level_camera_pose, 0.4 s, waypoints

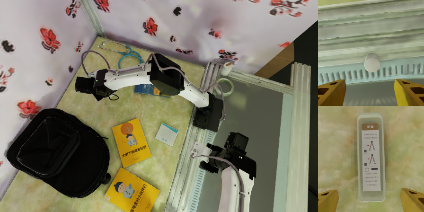R -278 703 324, -28 87 39, 81 -1 59, 65. L 202 688 -6, -15 99 9, 42 -2 91, 51. Camera 766, 0 95 32, 100 0 0
R430676331472587539581499559065 L551672248485599509542498591051

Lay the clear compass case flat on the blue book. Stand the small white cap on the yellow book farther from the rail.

R424683340472587539580499560064 L551683250484598506541501591050
